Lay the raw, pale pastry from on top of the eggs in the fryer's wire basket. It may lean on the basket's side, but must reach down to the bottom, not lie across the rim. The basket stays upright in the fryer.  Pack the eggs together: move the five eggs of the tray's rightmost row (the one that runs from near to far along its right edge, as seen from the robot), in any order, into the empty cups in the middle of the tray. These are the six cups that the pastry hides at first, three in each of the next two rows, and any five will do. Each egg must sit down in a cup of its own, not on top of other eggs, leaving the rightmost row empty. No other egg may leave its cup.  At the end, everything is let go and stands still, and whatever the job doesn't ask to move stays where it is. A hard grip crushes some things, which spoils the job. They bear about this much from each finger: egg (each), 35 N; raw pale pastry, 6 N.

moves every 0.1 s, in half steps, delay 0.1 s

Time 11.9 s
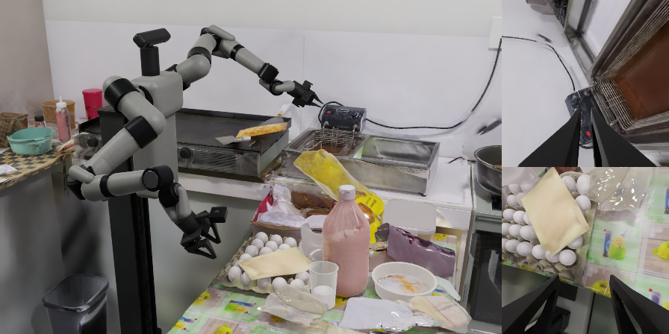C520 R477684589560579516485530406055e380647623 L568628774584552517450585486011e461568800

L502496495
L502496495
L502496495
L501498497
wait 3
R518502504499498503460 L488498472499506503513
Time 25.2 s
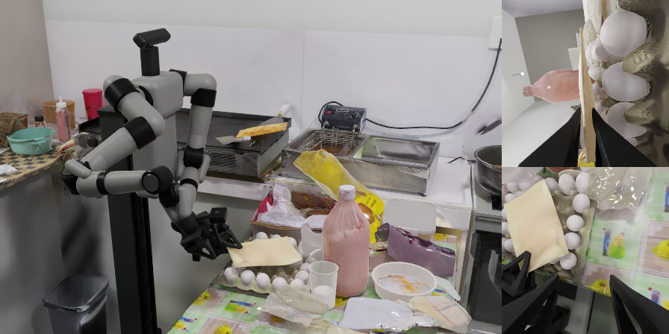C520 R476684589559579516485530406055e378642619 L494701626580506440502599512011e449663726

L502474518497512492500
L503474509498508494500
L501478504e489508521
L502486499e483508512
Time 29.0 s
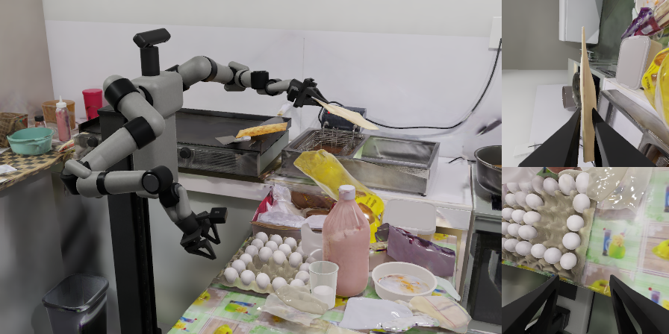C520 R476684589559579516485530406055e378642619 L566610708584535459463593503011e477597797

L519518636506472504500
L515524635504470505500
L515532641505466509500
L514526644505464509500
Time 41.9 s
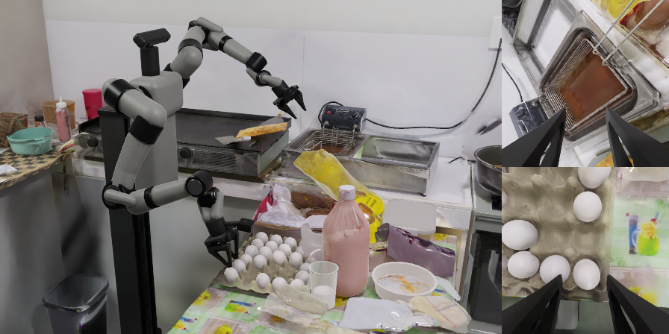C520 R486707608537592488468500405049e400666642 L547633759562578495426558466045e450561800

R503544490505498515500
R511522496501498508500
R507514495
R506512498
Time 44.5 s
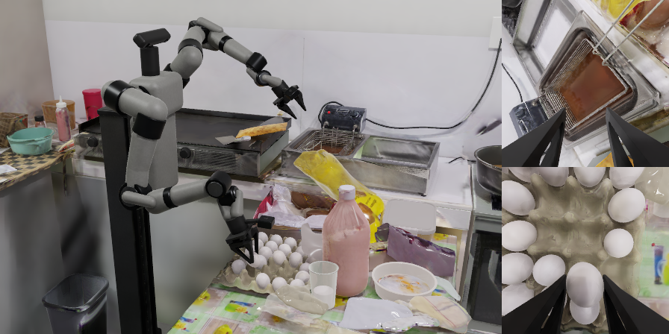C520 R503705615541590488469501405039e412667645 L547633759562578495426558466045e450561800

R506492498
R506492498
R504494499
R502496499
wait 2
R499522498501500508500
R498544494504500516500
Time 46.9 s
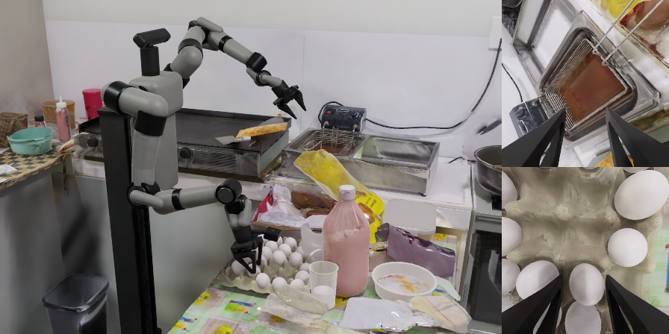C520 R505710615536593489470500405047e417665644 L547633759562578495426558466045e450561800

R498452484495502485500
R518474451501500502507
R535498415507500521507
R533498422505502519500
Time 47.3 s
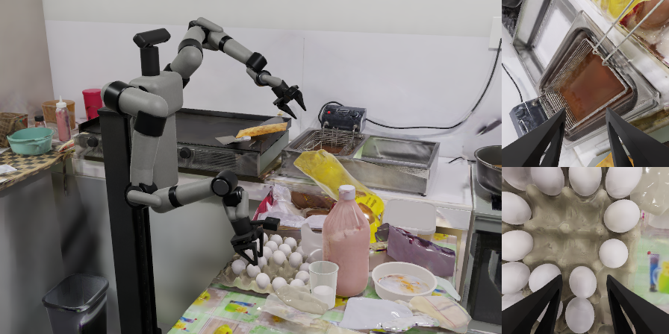C520 R507707607533594491469501405052e419663641 L547633759562578495426558466045e450561800

R527484456501500508500
R507498489
R494512502
R494506502
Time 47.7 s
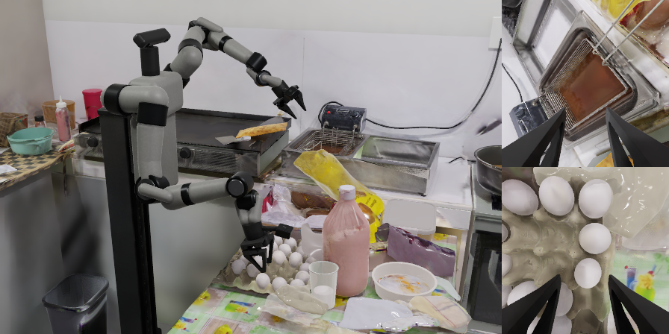C520 R511704601530595490469500405053e427657634 L547633759562578495426558466045e450561800

R496506501
R496504501
R496504501
R495504498
R497502497
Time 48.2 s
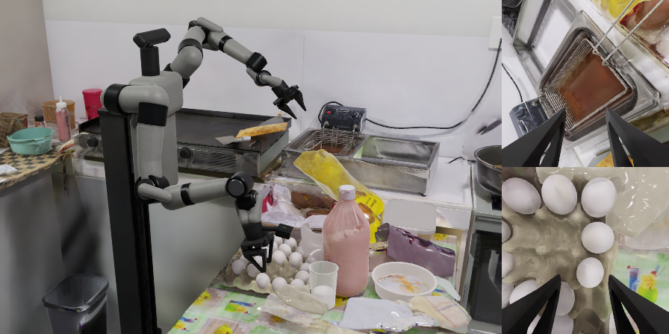C520 R511704601530595491470501405053e427657634 L547633759562578495426558466045e450561800

hold
hold
hold
R499524496
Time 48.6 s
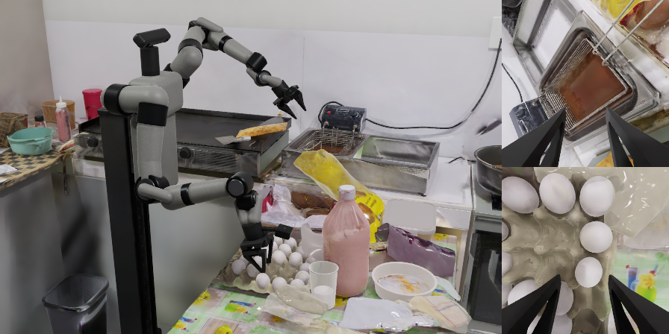C520 R511705601530595491469501405053e426657634 L547633759562578495426558466045e450561800

R500546494
R500548494
R499536498
R504520499
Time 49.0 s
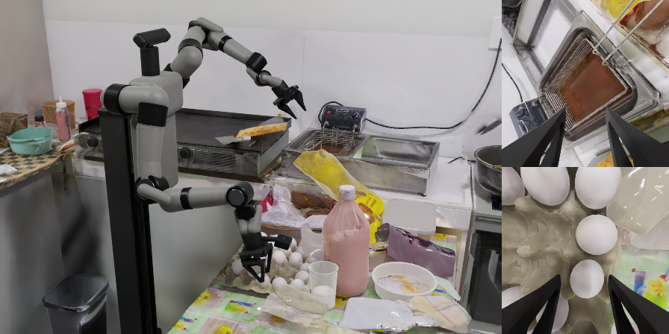C520 R510713601529595491469501405053e426657634 L547633759562578495426558466045e450561800

R504514499
R504508501
R504506501
R504504501499500498483
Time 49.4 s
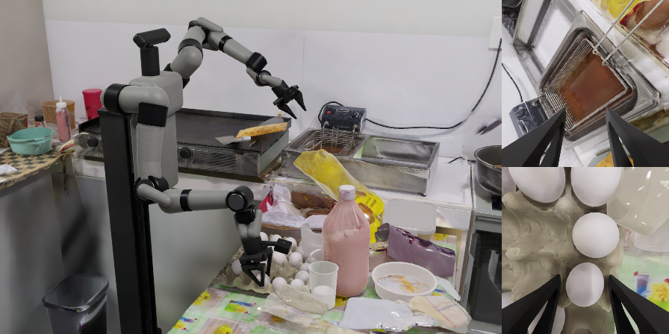C520 R510715600529595491469501405049e426657634 L547633759562578495426558466045e450561800

R503504501499500498482
R500502500498502501491
R497504499498502501495e497496492
R498502494498502501495e497496491
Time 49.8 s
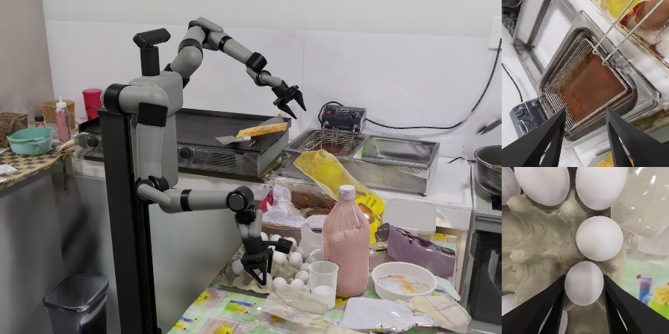C520 R511715601530595491469500405041e426657634 L547633759562578495426558466045e450561800

R499504496500500500495
R499480498500500500505
R497458499
R502434506499500496500
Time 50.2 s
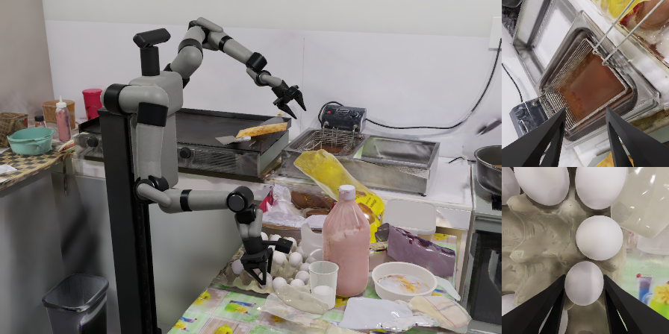C520 R510713601528596491469501405041e426657634 L547633759562578495426558466045e450561800

R512422509496500489500
R528442547496500482500
R538468580495500481500
R543494606499498485500
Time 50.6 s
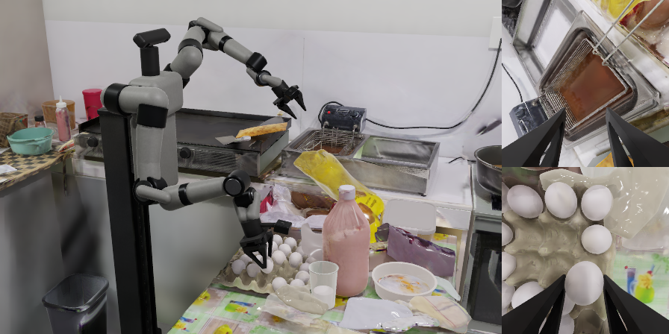C520 R514703610537592487469499405041e426661641 L547633759562578495426558466045e450561800

R546502603500500487500
R535502562500500494500
R522504532503500501500
R512500504
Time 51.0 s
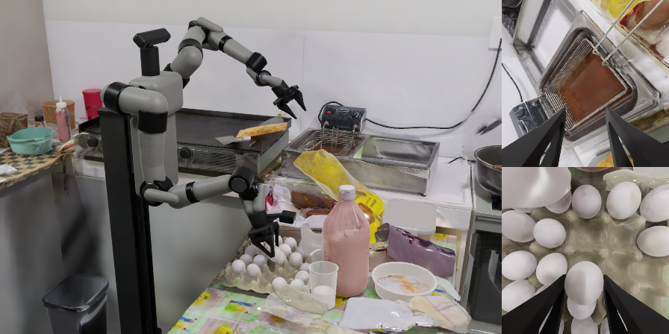C520 R518706622538592489470501405041e428664650 L547633759562578495426558466045e450561800

R512490498e510500509
R513484500e507500508
R513484506
R510486505
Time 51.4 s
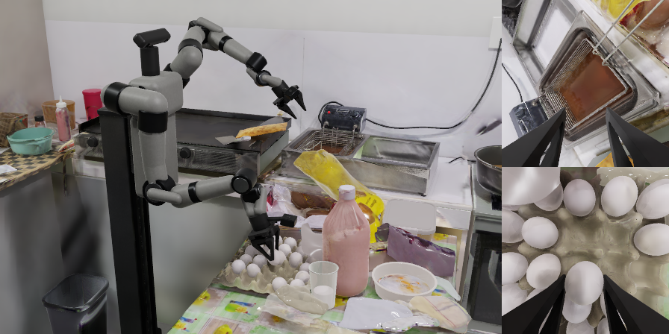C520 R518706621536592486468498405041e429664651 L547633759562578495426558466045e450561800

R510486505
R508488499
R506492500
R504496501
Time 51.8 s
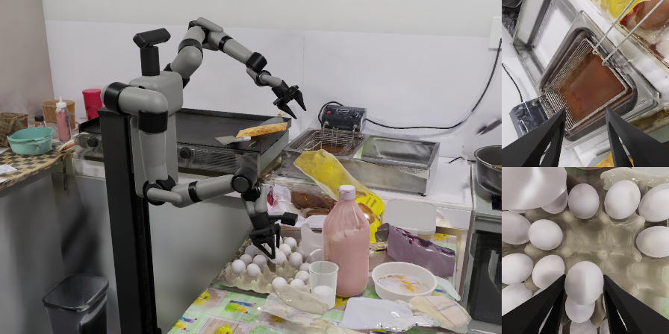C520 R518705622537592487469499405041e429664651 L547633759562578495426558466045e450561800

hold
hold
R499520498502500506500
R497542497505500513500
R496550499505500515500
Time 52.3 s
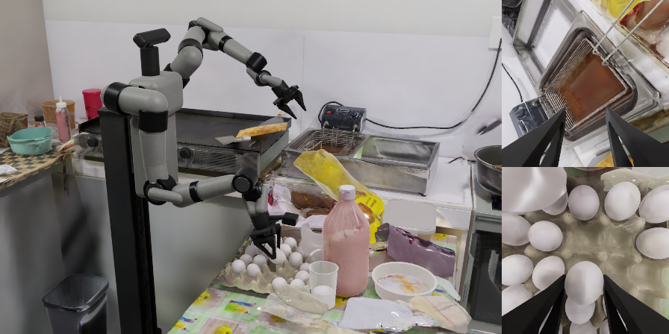C520 R518709621533594488469499405041e430663650 L547633759562578495426558466045e450561800

R500540500504500511500
R504524501
R504514499
R500514500
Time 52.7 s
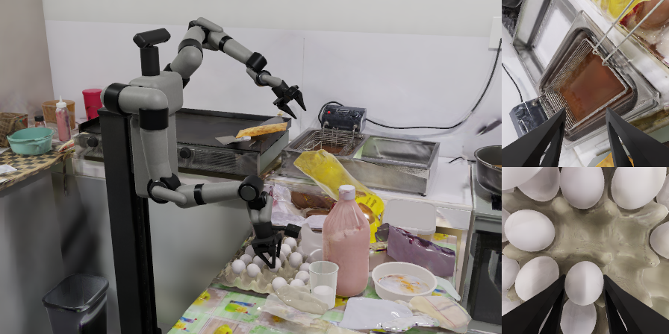C520 R518714621529595490469500405041e433662649 L547633759562578495426558466045e450561800

R497514499
R497512499501500502514
R497510499501500502507
R496508501
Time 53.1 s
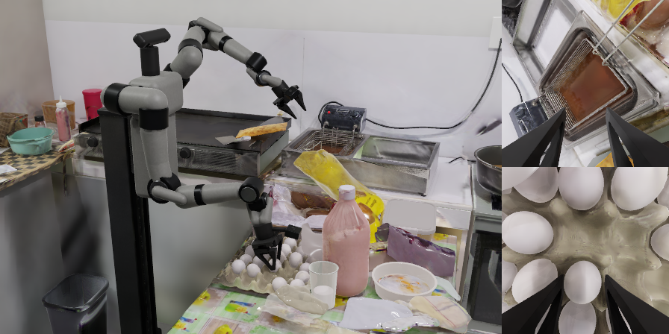C520 R519714621529595489469499405049e433662649 L547633759562578495426558466045e450561800

R497510503
R497508503
R497508503
R496506501
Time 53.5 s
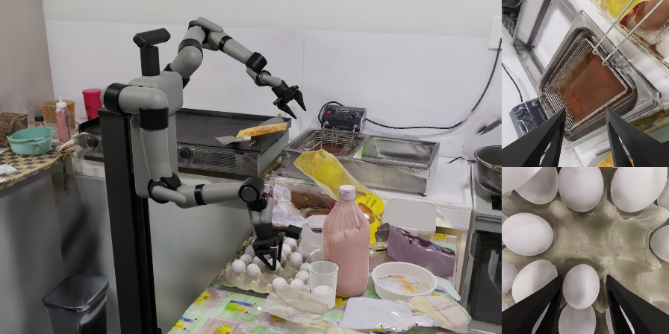C520 R519714621529595490469499405048e433662649 L547633759562578495426558466045e450561800

R498482501499500496500
R498458501497500492500
R499444492495500487500
R500442483494500483500
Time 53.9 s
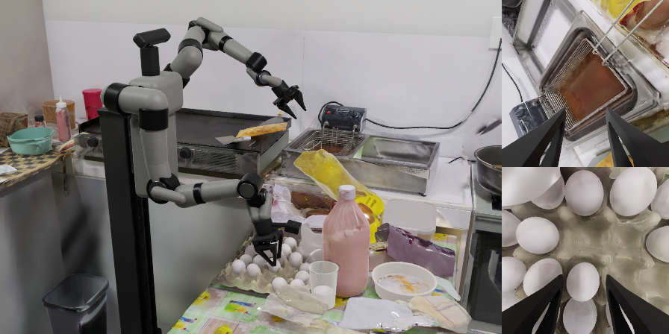C520 R520708621535593489469500405048e432662648 L547633759562578495426558466045e450561800

R498464441499500496509
R499486398502500510509
R506494370496502501505
R520488374493500486500
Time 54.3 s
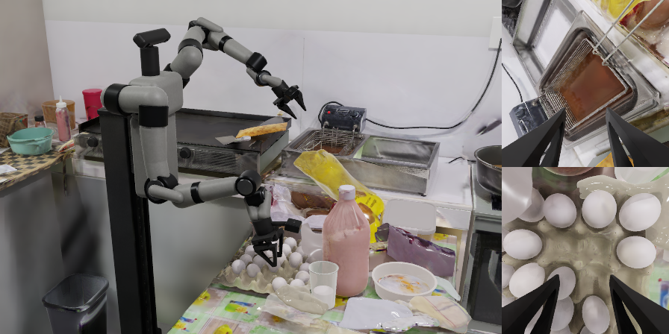C520 R522704603538592489470501405056e432658639 L547633759562578495426558466045e450561800

R506502417494500489500
R493510458e497492486
R500500487e503498501
R503496497
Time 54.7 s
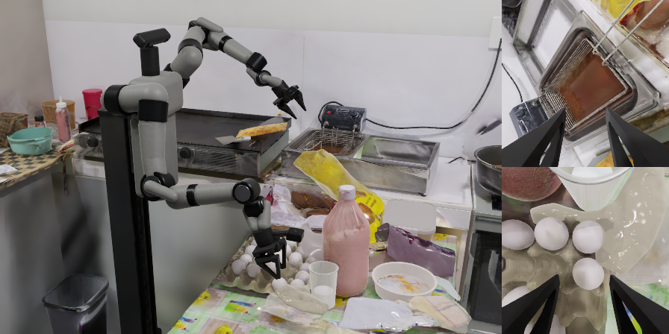C520 R521705595540591488470500405056e431654633 L547633759562578495426558466045e450561800

R501496497
R501496496
R501496496
R501496497
hold
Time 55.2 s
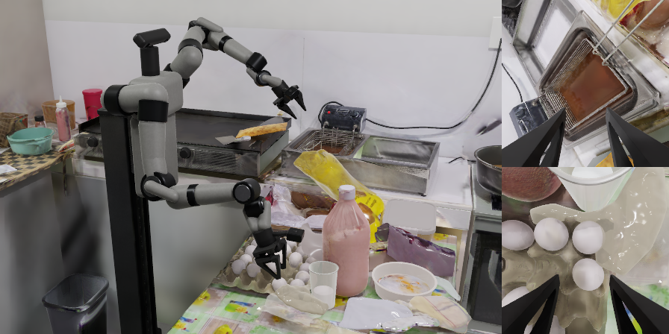C520 R521705595540591487470500405056e431654633 L547633759562578495426558466045e450561800

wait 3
R499522496
R498542494
R495548498
R495542504
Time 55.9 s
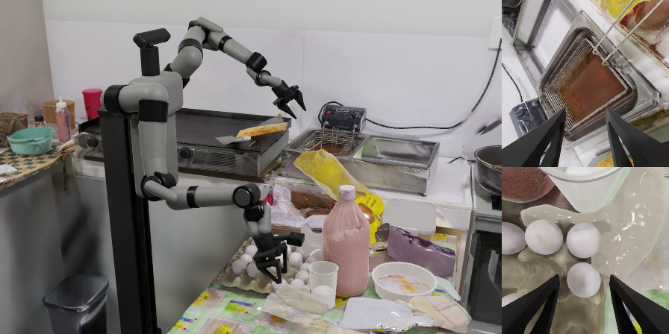C520 R522710593540590486469499405056e432654633 L547633759562578495426558466045e450561800

R500528506
R499522509
R501516508
R498516507
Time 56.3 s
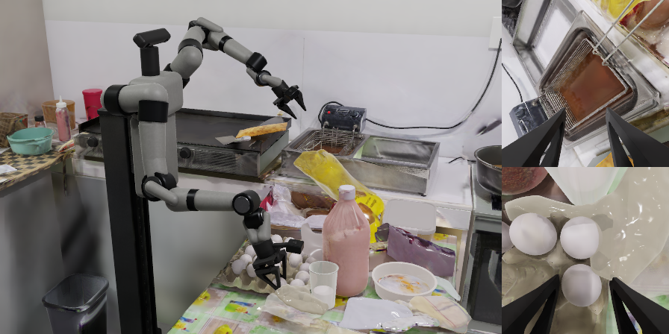C520 R522714593541590486469500405056e432655634 L547633759562578495426558466045e450561800

R498512507501500502483
R501508508501500502483
R498508505501500502492
R494508500499500503495
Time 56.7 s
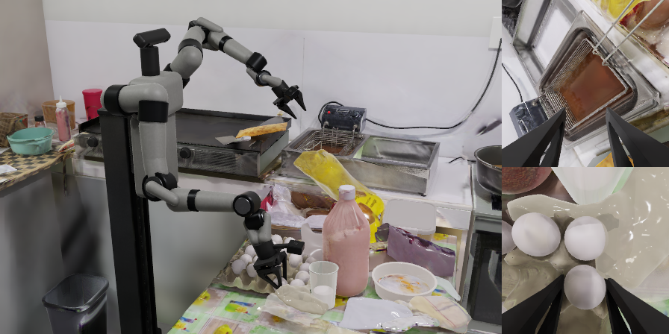C520 R522714594541590487469501405044e432655634 L547633759562578495426558466045e450561800

R494506500499500503495
R494506500499500503495
R496484499499500503505
R496462501
R499436509
R500422511
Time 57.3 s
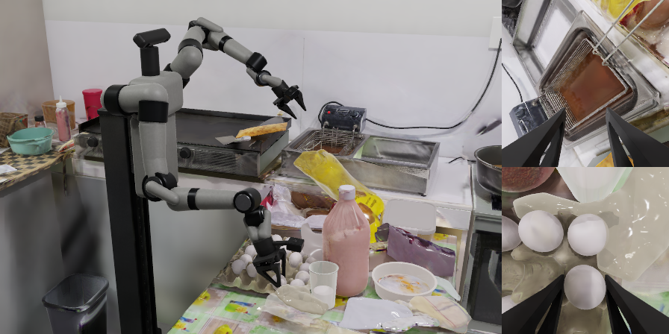C520 R522709596539591487469500405044e432655635 L547633759562578495426558466045e450561800

R488444532502500506500
R475472549505500513500
R473496567505500507500
R480502575503498497500
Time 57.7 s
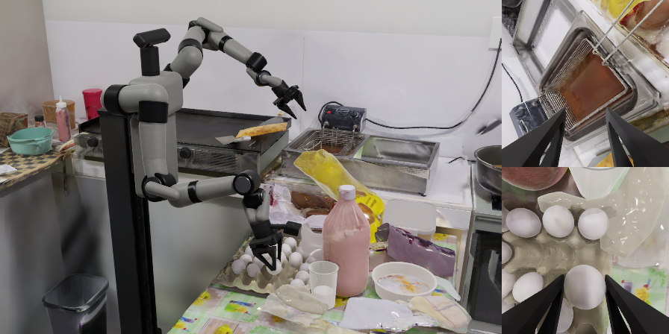C520 R517701602534593487468498405044e431657636 L547633759562578495426558466045e450561800

R484516557e473528531
R488524532
R496510512
R504498505
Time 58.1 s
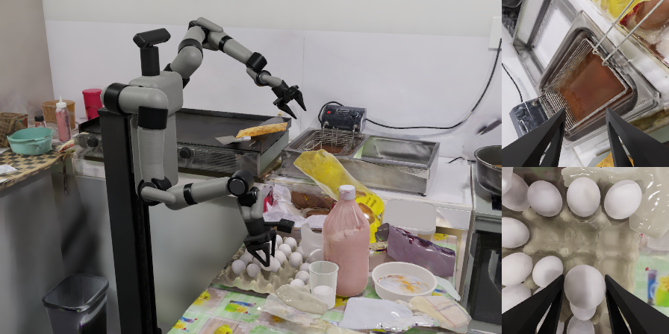C520 R514705610534593488468499405044e427661641 L547633759562578495426558466045e450561800

R507494502
R507492502
R508492504
R506494504
R505496502
R505496502
R503496503
hold
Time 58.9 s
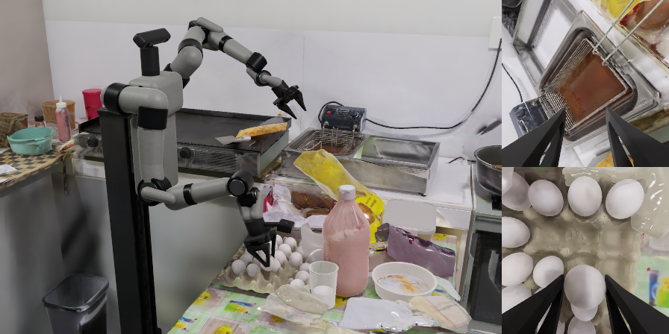C520 R514705610534593488469500405044e427661641 L547633759562578495426558466045e450561800

hold
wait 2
R501522497503500508500
R502544495505500515500
R502546493504500511500
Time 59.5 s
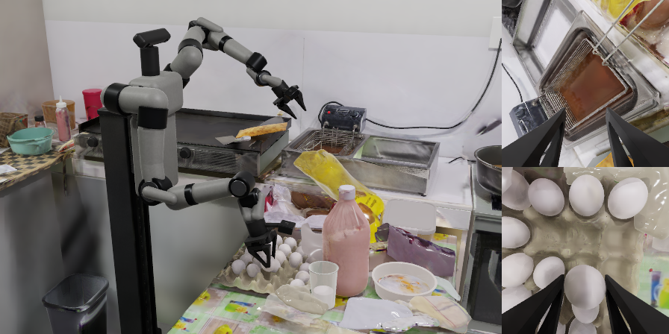C520 R514711610529595490469500405044e429660641 L547633759562578495426558466045e450561800

R505530496
R501522497
R497520497
R497514497
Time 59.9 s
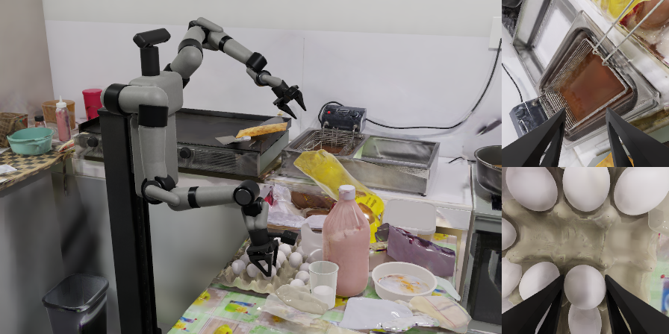C520 R515714610529595490469500405044e430659640 L547633759562578495426558466045e450561800

R495514498
R497510497500500500514
R497508497500500500507
R495506498
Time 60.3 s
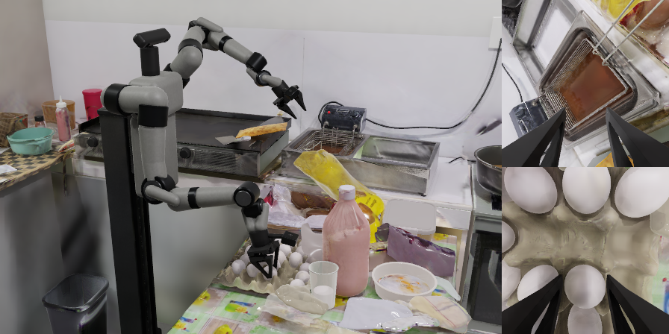C520 R516714610530595490469500405053e430659640 L547633759562578495426558466045e450561800

R495506498
R493506498
R495506498
R495506498
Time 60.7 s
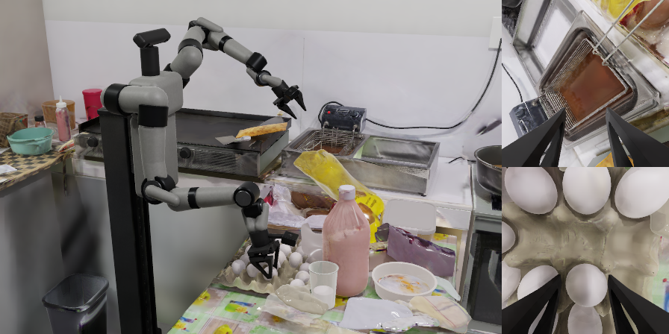C520 R516714610530595491469500405051e430659640 L547633759562578495426558466045e450561800

R497482499
R497458499
R506442494499500496500
R512438485497502492500
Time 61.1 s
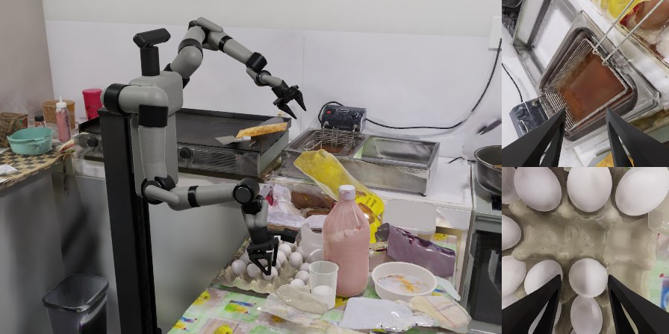C520 R515708610531595490469500405051e431659640 L547633759562578495426558466045e450561800

R533454467495500487505
R552470449493500481505
R555486440495500487500
R551496441498502494500
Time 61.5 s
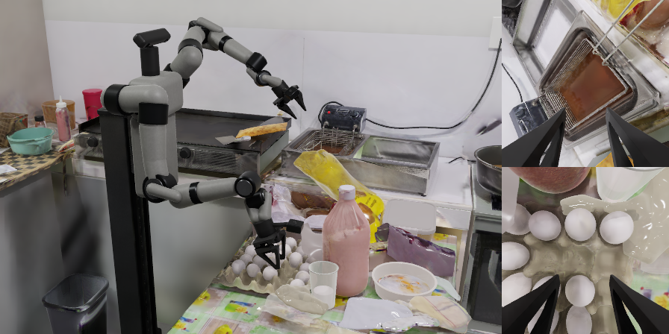C520 R524705602539591489469501405056e435654636 L547633759562578495426558466045e450561800

R556496437
R560494438
R545494460
R529492479
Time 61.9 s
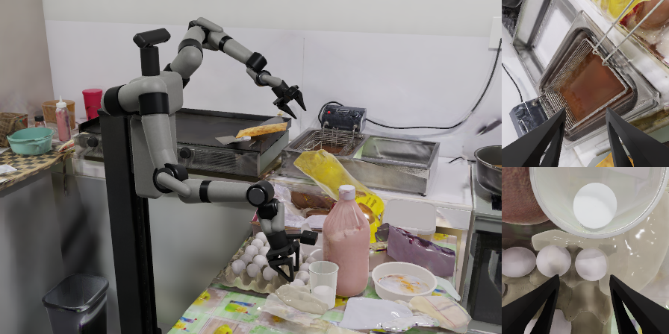C520 R532706591539591486468499405056e442646632 L547633759562578495426558466045e450561800

R518492498
R507498502
R504494501
R504494501
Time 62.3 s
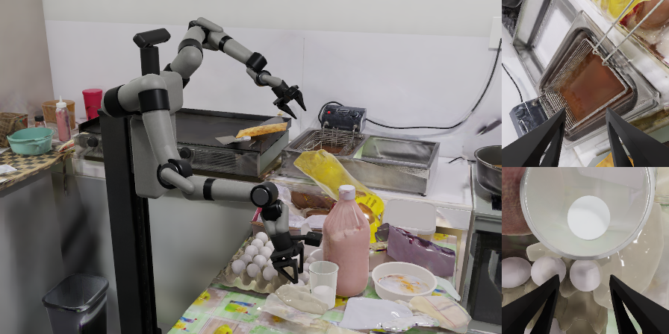C520 R533706590539591487468500405056e444644631 L547633759562578495426558466045e450561800

R507494502
R504494501
R504496501
R503498501
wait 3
R494520496
R489542493
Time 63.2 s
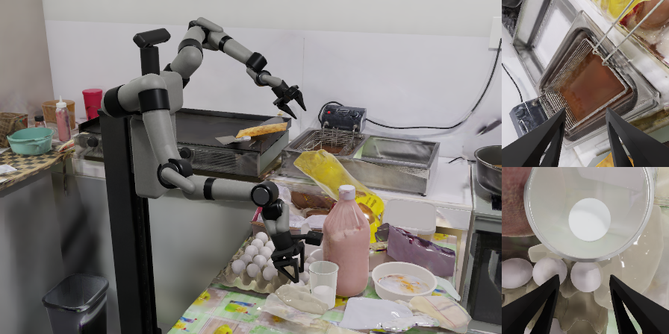C520 R534707590541590486469500405056e445643631 L547633759562578495426558466045e450561800

R485550495
R489544500
R495532504
R498522505
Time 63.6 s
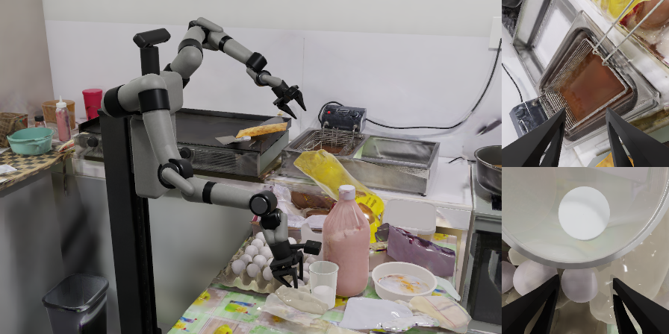C520 R533714589540591486469500405056e445644631 L547633759562578495426558466045e450561800

R497514503
R494514502
R494512502501500502485
R494510500501500502485
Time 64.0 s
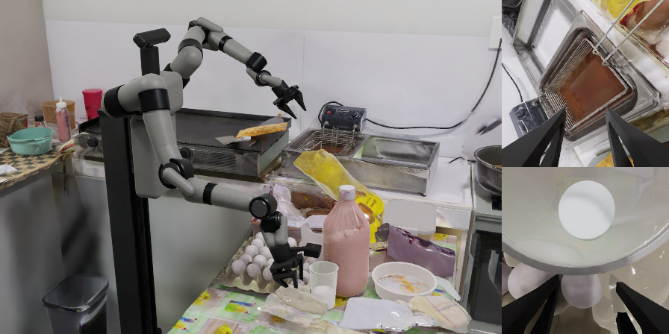C520 R534714589541590486469500405048e445644632 L547633759562578495426558466045e450561800

R494508500501500502492
R491510499
R491508499
R491508499
R494484500501500502506
R496462499
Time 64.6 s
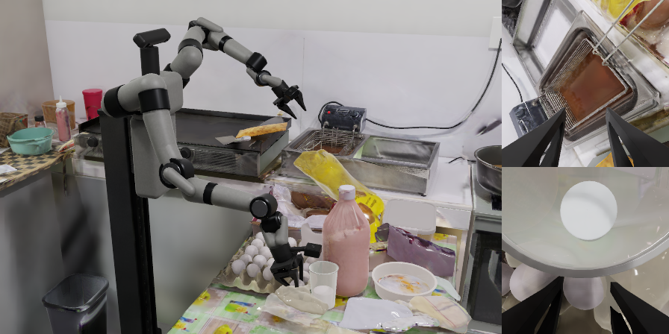C520 R533714590540591487469500405045e445644632 L547633759562578495426558466045e450561800

R496438506
R494426506
R487446530
R474476552
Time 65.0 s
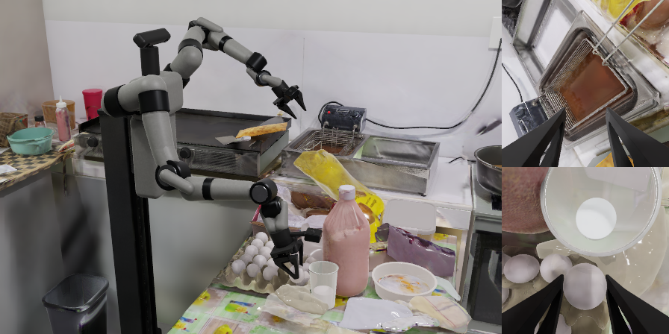C520 R534701594541590487470500404045e441647632 L547633759562578495426558466045e450561800

R462508565
R465518568
R480516550
R491516529
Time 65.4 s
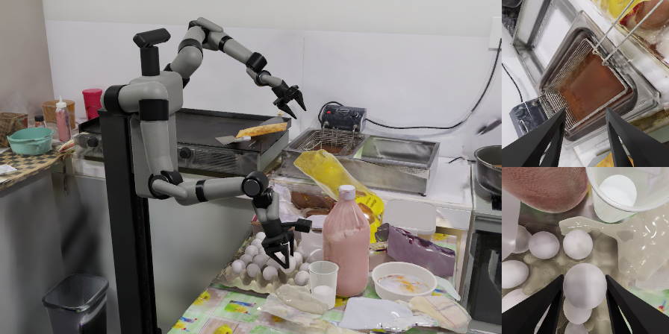C520 R527703605540591487469500405045e436654637 L547633759562578495426558466045e450561800

R495510508
R499498504
R504492501
R504492501
